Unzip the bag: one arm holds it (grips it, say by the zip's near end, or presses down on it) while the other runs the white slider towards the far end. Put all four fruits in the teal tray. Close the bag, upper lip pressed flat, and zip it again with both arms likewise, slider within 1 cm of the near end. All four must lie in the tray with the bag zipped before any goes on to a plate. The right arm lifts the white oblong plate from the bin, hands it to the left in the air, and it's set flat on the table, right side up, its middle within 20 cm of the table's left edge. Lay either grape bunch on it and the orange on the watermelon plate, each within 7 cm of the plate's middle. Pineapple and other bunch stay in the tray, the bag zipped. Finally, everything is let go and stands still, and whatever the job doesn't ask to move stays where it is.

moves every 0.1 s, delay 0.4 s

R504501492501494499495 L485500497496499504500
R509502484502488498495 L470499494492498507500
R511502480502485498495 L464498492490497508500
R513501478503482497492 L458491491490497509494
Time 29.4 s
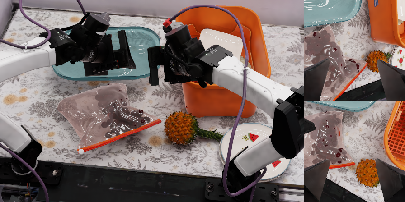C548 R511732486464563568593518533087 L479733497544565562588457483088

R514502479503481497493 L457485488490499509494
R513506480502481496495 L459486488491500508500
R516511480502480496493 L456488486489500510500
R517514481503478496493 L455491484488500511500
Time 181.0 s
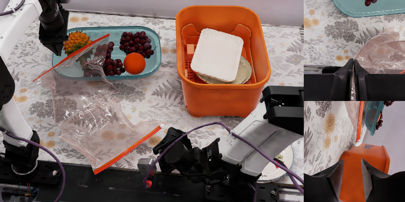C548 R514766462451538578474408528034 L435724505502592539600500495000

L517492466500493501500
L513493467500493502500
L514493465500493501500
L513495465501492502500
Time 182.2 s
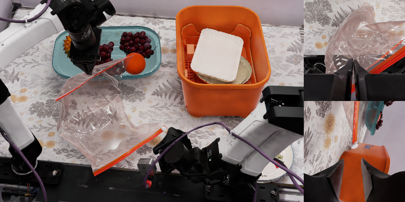C548 R514766462451538578474408528034 L462722479507592538599498488000

L505535482487479505518
L503540485485475504535
L503543487484474503520
L502544492485473501532
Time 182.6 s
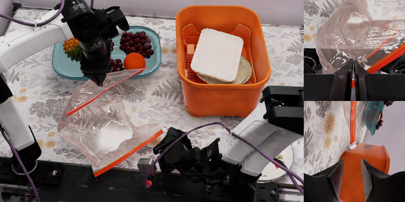C548 R514767462451538578474408528034 L469727473504594534600497498009

L501543496486472499520
L499542500487472498530
L498540502489473498517
L497531501492479499512
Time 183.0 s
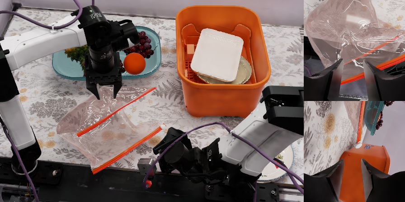C548 R514767462451538578474408528034 L471736469497597522599500515041

L496527501494484500500
L494524501495488500500
L491524501495491501500
L490519500496493502500
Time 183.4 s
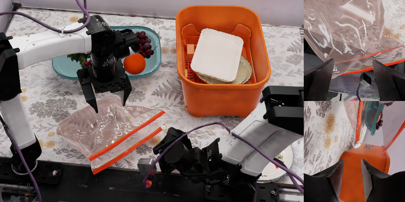C548 R514767462451538578474408528034 L472747470496599511593499537070

L491516499496494502500
L491515499497494502500
L489517499496494503500
L488517499496494503500
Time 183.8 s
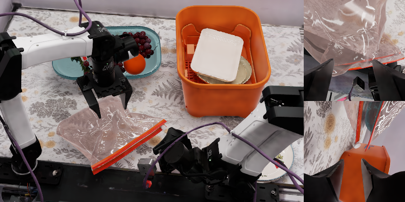C548 R514767462450538578474408528034 L472752471498600509590498544070

L487517499496494503500
L487516499496494504500
L487516498497495504500
L488515498498495505500
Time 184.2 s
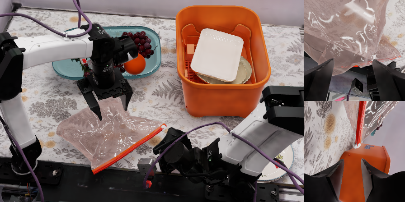C548 R514767462450538578474408528034 L472754471499600507589497546070

L488515498498496505500
L488516498498496505500
L488516498498496505500
L488515498498496505500
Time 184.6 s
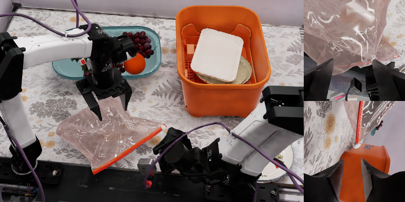C548 R514767462450538578474408528034 L472754471500600506588497547070

L488516498498496505500
L488515498498496505500
L488515498498496505500
L488515498498496505500
L488516498498496505500
L488515498498496505500
L488516498498496505500
R496504505500498501500 L488515498498496505500
R493508510500497503500 L488515498498496505500
R492507511500497504500 L488516498498496505500
R487500511500497505500 L488516498498496505500
R480489510501496509500 L488516498498496505500
R478484511501497510500 L488515498498496505500
R483488508501498507500 L488516498498496505500
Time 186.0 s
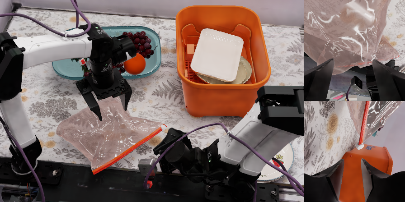C548 R516772464453542577469410530034 L472754471500600506588497547070

R483487507501498507500 L488515498498496505500
R481485508502498508500 L488515498498496505500
R479485510502498508500 L488515498498496505500
R478485510502498508500 L488515498498496505500
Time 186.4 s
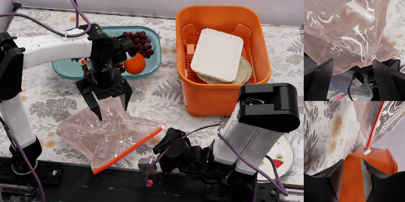C548 R514773466451542577470410530034 L472754471500600506588497547070

R477483509502498509500 L488515498498496505500
R477481507502498509500 L487515498498496505500
R478480506502498510500 L488515498498496505500
R478481505502498510495 L488515498498496505500
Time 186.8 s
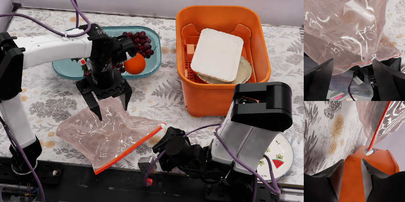C548 R514774468452543577468410530033 L472754471500600506588497547070

R479481504502498509495 L488516498498496505500
R479481504502498509493 L488516498498496505500
R480482504502498509493 L488516498498496505500
R483483504502499508493 L488516498498496505500
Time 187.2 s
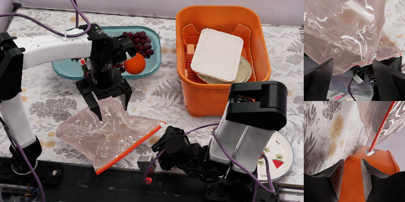C548 R514774469452542577468410530032 L472754471500600506588497547070

R488487503502499507493 L488516498498496505500
R494492501501499504493 L488516498498496505500
R499497500500500502493 L489515498498496505500
R504502500500501499493 L489515498498496505500
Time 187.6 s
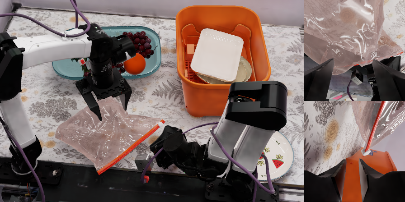C548 R510771469449540576472408529023 L472754471500600506588497547070

R506505500500502498494 L489515498498496505500
R506506500499502497495 L489515498498496505500
R506506500499502497495 L488515498498496505500
R506505500500501497495 L488515498498496505500
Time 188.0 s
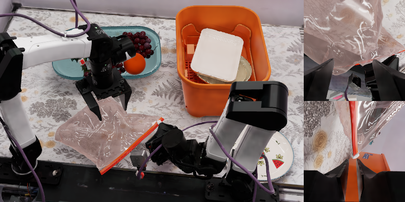C548 R507768469445535576477407527014 L472754471500600506588497547070

R506504500500501497495 L489515498498496505500
R505504500 L488515498498496505500
R504505499 L488515498498496505500
R503505499 L488515499499497506500
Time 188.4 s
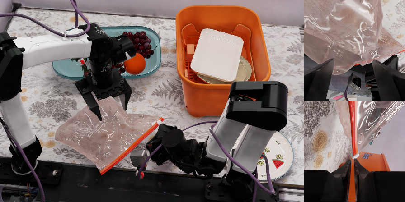C548 R507768470445536576477407527005 L472754471500600506588497547070

R503505499 L488515499499497506500
R503505499 L488515499499497506500
R503505499 L488515499498496506500
R503505499 L488515499498496506500
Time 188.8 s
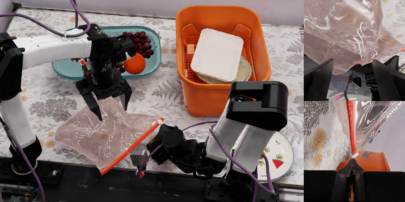C548 R508768470447536577476407527000 L472754471501600506588497548070

R503504499 L488515499499496506500
R502504499 L487515499499497506500
R501503499 L487516499499497506500
R498497500 L487515500499497506500
R497495500501500503500 L487516499499497506500
R497495500501501503500 L487516499499497506500
R497495501 L487516499499497506500
R497495501 L487516499499497506500
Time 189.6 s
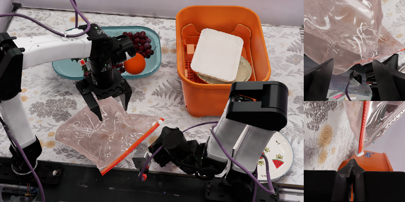C548 R509770469447539576473408528000 L472754471501600505588497548070

R497495501 L487515499499497506500
R497496501 L487516499499497506500
R498496501 L487516499499497506500
R499497501 L487515499499497506500
R499497501 L487515499499497506500
R499497501 L487516499499497506500
R498498500 L487516499499497506500
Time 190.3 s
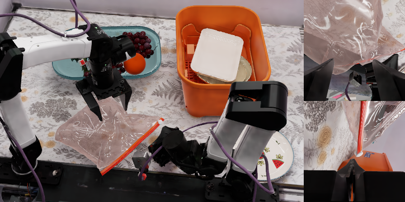C548 R509770469447538576474408528000 L472754471501600505588497548070

R498499500 L487515499499497506500
R498499500 L487515500499497506500
R497499500 L487516499499497506500
R497499500 L487515499499497506500
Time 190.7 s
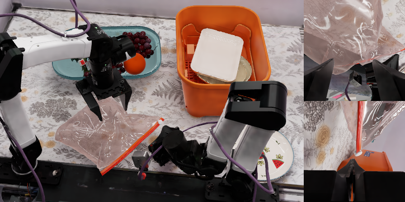C548 R509769470448537577475407528000 L472754471501600505588497548070

R498499499 L487516499499497506500
L487516499499497506500
L487516499499497506500
L487516499499497506500
L487516499499497506500
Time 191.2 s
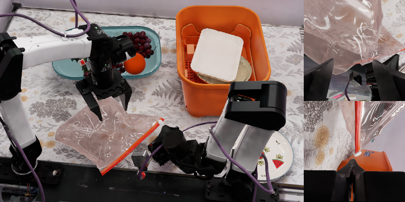C548 R508769470448537577476407528000 L472754471501600505588497548070

L487516499499497506500
R501500500500500500515 L487516499499497506500
R501500500500500501515 L487516499499497506500
R501500500500500501529 L487516499499497506500
R501499500501500502517 L487516499499497506500
R500500505502500504512 L487515499499497506500
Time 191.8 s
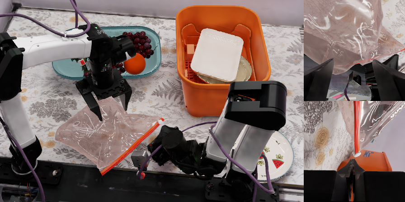C548 R508769470447537577476407528008 L472754471501600505588497548070

R500502509503500506500 L487516500499497506500
R502504509503500504500 L487516499499497506500
R501500509503499504500 L487515499499497506500
R497494508502498505500 L487515499499497506500
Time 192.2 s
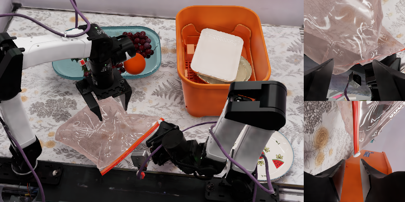C548 R507769470447535577479406527030 L472754471501600505588497548070

R496495508502498503500 L487516499499497506500
R496499508 L487516499499497506500
R494501508 L487516499499497506500
R492500508500497499500 L487516499499497506500
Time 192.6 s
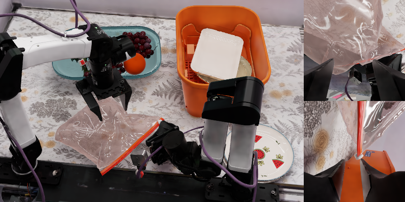C548 R508769472447531579482405526030 L472754471501600505588497548070

R492499506500497500500 L487515499499497506500
R492499504500497500500 L487515499499497506500
R492500502500496500500 L487515499499497506500
R493500501500496500500 L487515499499497506500
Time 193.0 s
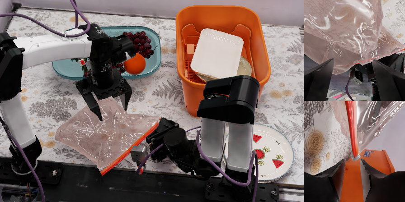C548 R508769475448531580483405526030 L472754471501600505588497548070

R493500501500496500500 L487516499499497506500
R493500501500496500500 L487516499499497506500
R493500500500496499500 L487515499499497506500
R493500500500496500500 L487515499499497506500
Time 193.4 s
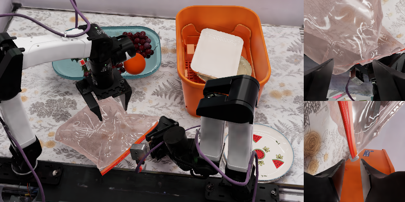C548 R508769475448530580483405525030 L472754471501600506588497548070

R493500499500497500500 L487515499499497506500
R493500498 L487515499499497506500
R494501498 L488515499499497506500
R495501498 L488515499499497505500
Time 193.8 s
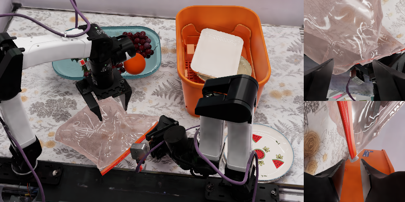C548 R508769476448530580483405525030 L472754471501600506588497548070

R496501498 L488515499498497505500
R496501497 L488515499498497505500
R497501497 L489515499498497505500
R497501497 L489515499498497505500
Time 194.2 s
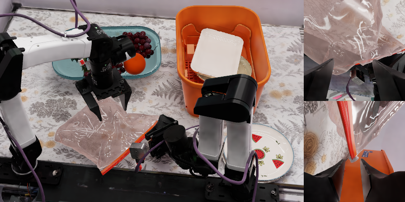C548 R507769477448530580483405524030 L472754471500600506588497548070

R497501497 L489515498498497505500
R497501498 L489515498498497505500
R497501498 L489515499498497505500
R497501498 L489515499498497505500
R497501498 L489515498498497505500
R497501498 L489515498498497505500
R497501498 L489515498498497505500
R496500500498498499500 L489515499498497505500
R495500503497498499500 L489515498498497505500
R495500503498498499500 L489515498498497505500
R497500503 L491513499499497504500
R502501504 L492512500499498504500
R503501504 L493512500499498504500
